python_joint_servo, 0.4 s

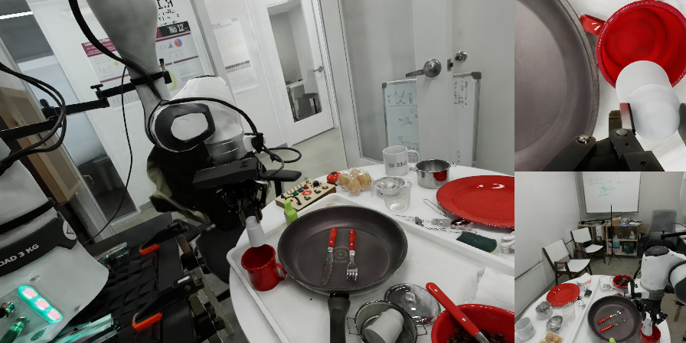R joints 14 25 -2 -154 6 178 -51, 373 65 177, -1 -2 -100, -84 55 0, 32. Camera 244 -473 498, 30 89 -35, 87 -40 -28
arm.servo_j([0.241, 0.433, -0.040, -2.695, 0.098, 3.109, -0.883])
arm.gripper.move(0.032)

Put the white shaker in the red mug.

arm.servo_j([0.150, 0.409, 0.004, -2.759, 0.084, 3.171, -0.945])
arm.gripper.move(0.000)
